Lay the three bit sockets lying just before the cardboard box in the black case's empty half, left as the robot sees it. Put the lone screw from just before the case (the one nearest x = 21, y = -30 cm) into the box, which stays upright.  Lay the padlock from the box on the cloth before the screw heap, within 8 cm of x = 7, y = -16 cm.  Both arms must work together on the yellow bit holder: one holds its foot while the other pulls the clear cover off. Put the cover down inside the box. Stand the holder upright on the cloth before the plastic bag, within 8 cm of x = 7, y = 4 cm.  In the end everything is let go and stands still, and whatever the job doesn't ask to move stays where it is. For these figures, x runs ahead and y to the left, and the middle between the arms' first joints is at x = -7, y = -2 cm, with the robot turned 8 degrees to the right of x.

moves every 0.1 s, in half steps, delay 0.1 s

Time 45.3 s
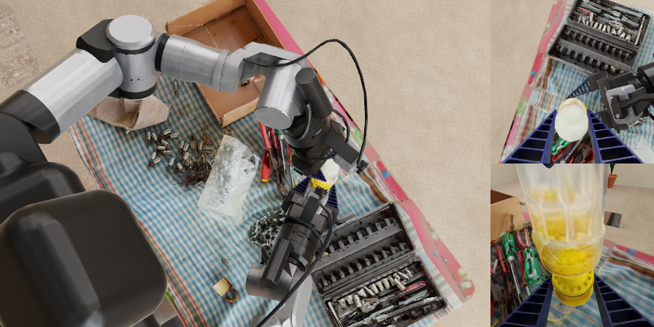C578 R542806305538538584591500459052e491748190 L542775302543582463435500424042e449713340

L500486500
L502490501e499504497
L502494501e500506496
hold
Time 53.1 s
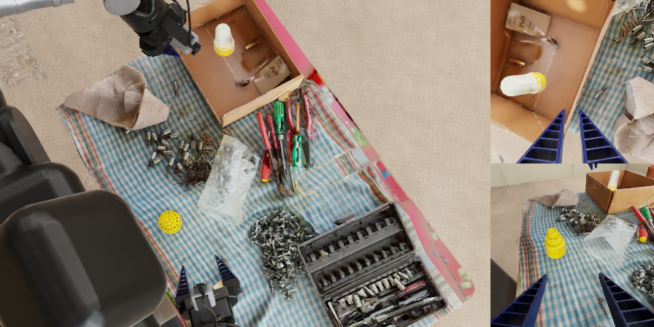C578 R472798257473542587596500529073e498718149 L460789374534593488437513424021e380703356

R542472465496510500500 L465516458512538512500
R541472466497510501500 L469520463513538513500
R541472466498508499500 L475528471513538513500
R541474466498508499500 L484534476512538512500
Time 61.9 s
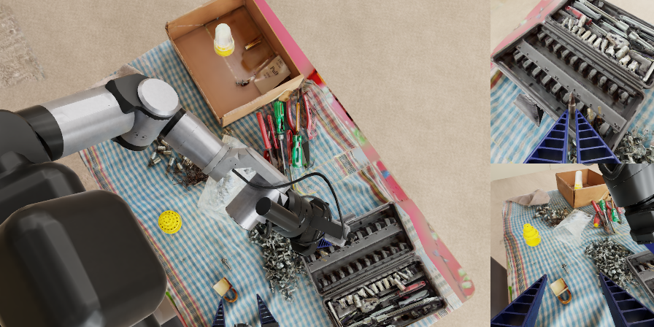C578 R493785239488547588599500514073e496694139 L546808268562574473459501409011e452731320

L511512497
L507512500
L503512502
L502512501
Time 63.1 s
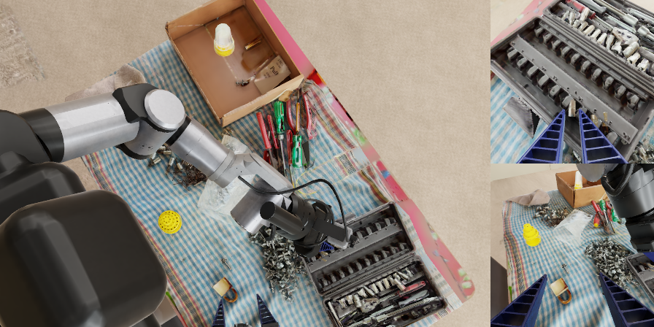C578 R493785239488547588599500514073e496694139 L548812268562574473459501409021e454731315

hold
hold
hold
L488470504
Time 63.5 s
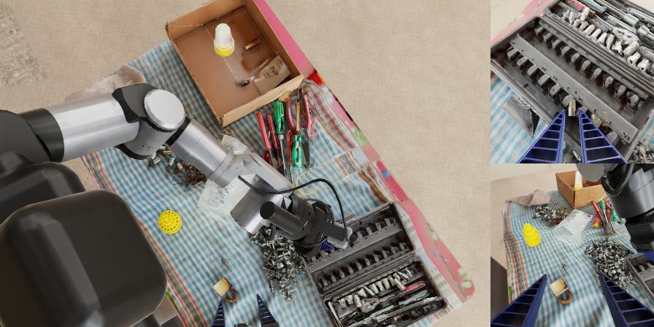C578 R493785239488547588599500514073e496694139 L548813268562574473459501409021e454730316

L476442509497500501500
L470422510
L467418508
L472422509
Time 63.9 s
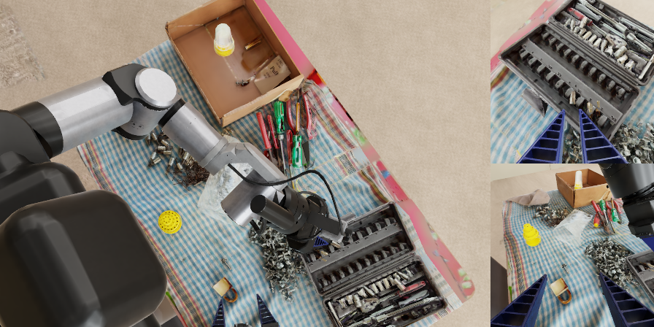C578 R493785239488547588599500514073e496694139 L543802270561574473460500408021e451728325

L475428506
L486458503
L497484498e492504505
Le495508497
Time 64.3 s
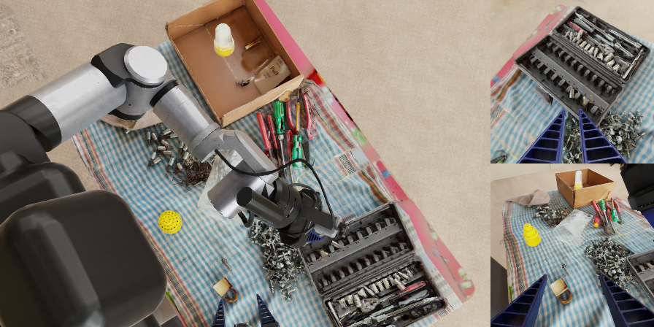C578 R493785239488547588599500514073e496694139 L539791271562573472459500409021e448724332

hold
hold
hold
hold
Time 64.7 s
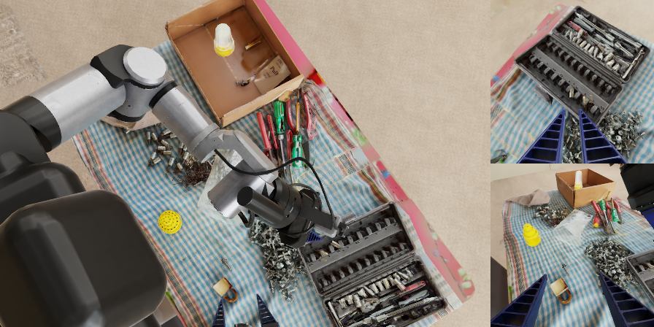C578 R493785239488547588599500514073e496694139 L539791271562574472459500409021e448725332

hold
hold
hold
hold
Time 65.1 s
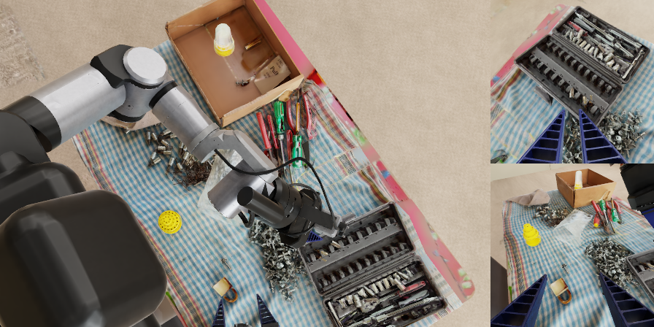C578 R493785239488547588599500514073e496694139 L539791271562573472459500409021e448725332

hold
hold
hold
hold
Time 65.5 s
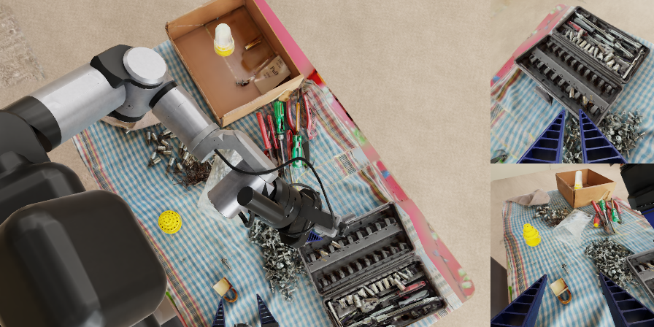C578 R493785239488547588599500514073e496694139 L539791271562574472459500409021e448725332

hold
hold
hold
hold
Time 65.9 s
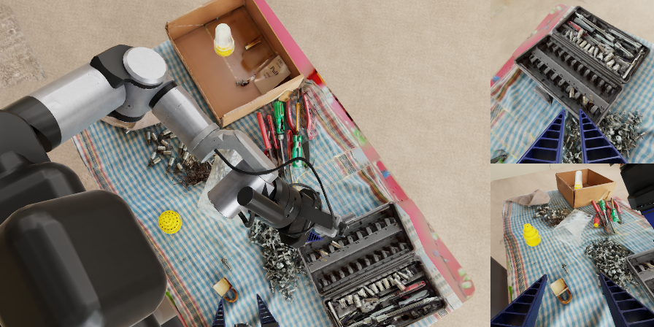C578 R493785239488547588599500514073e496694139 L539791271562574472459500409021e448725332

done
